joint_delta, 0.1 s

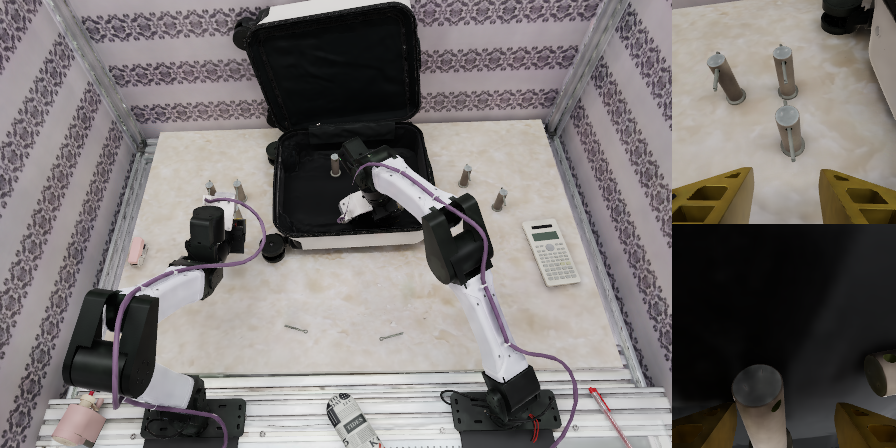R joints 28 139 120 -62 19 -80, 469 -105 42, 29 -22 -93, 92 32 21, 48. L joints -8 85 35 17 -9 0, 398 257 103, 84 2 -54, -5 -99 -11, 31. Camera -174 -15 977, 54 3 -84, -2 -100 -4

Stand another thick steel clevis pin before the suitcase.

R512510504482519504499 L486405513356557603499
